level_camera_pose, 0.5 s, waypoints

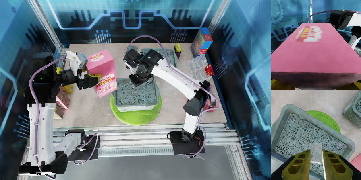R 28 706 436, -15 97 19, 81 1 58, 22. L -152 517 376, 81 29 51, 54 -3 -84, 61. Camera 931, 2 87 48, 100 -2 0
R507677359485597519581501558022 L462629344581529551554497416061

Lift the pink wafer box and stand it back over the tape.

R505680360486597518582501557000 L462627344582526550552499415050
